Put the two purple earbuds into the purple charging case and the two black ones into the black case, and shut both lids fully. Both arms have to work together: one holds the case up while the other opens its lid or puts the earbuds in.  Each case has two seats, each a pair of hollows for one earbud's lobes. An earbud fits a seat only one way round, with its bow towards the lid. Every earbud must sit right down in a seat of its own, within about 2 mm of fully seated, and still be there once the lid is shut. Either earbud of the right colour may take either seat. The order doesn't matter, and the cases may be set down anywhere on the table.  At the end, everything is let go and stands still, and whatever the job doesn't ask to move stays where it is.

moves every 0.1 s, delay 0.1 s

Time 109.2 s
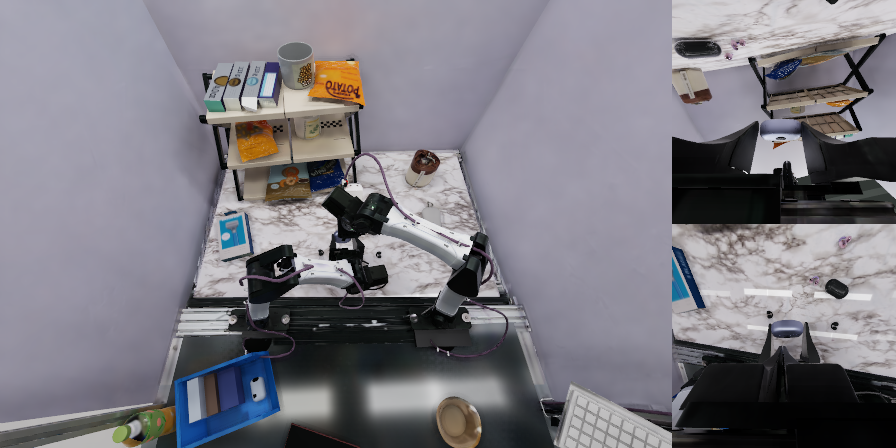C561 R507690350482585550598513513000 L506707353481544588402484487063

R504499495 L500479499508502500490
R504499496 L500481499508502500490
R505499497 L500486500506501500490
R505498498 L499493500504500501490
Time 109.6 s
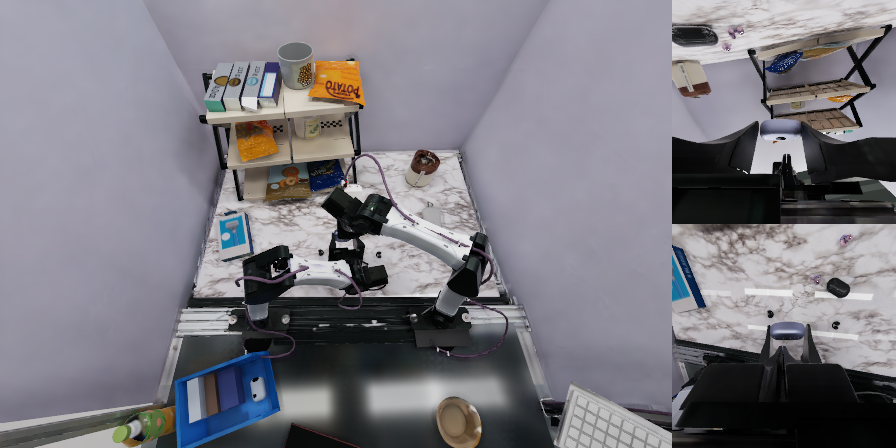C561 R507690349482585549598513513000 L506703352483540590402486488063

R505498498
R504497499
R503498499 L500503500
R501498500 L500503500
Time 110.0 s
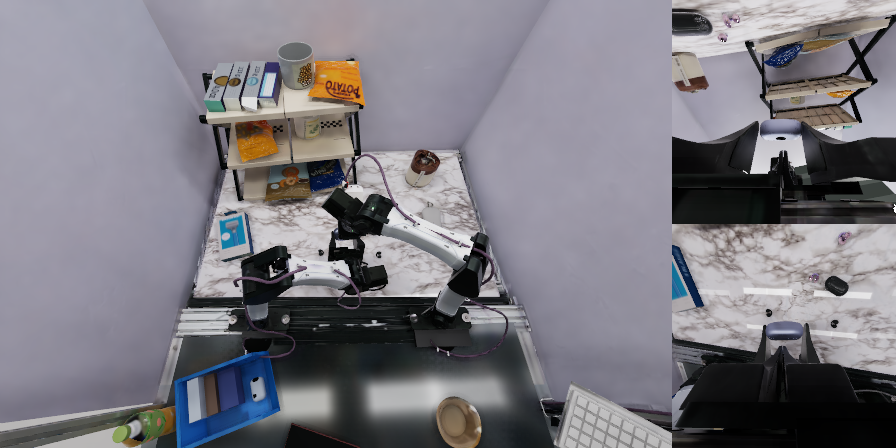C561 R508690348483586549598513513000 L506701352483537591402486488063

L500503500
L500503500
L501503500
L501503500
L501503500
L501503500
L501503500
L500502500
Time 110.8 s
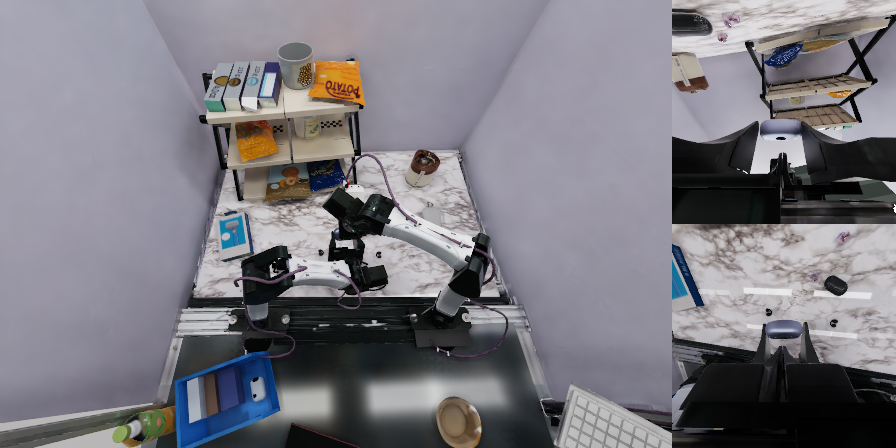C561 R508689348482585549598513513000 L506702352483537591402485488063

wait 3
R499502501
R498504502
R498506502
R497508502501500500500
R497509506
R497508508
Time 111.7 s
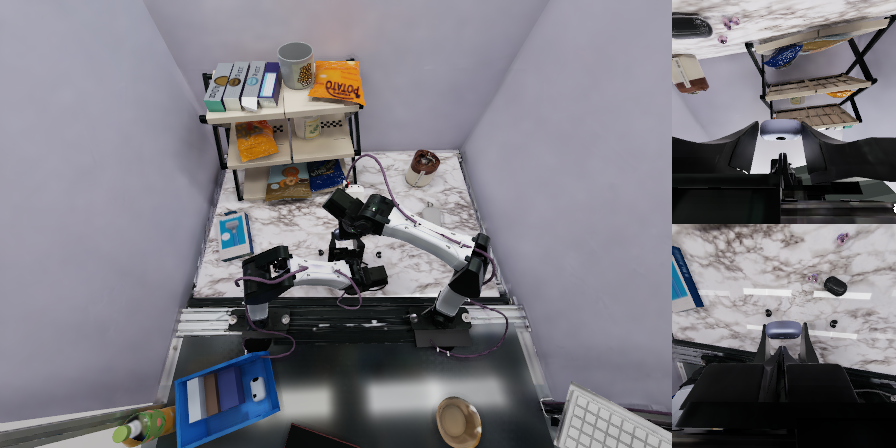C561 R508690348483585549598512513000 L506702352483537591402485488063

R496506511
R496506513
R496507515
R496508517
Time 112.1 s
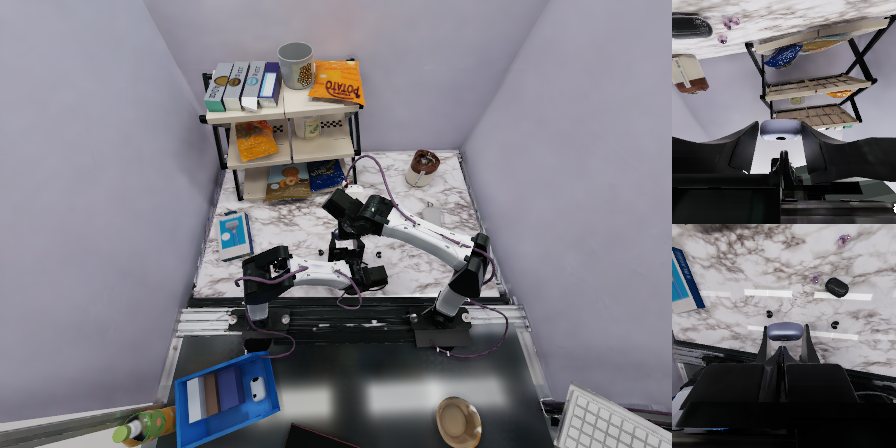C561 R507691349482585550598513513000 L506702352483537591402485488063

R496506519
R495504518
R494502515
R494503514
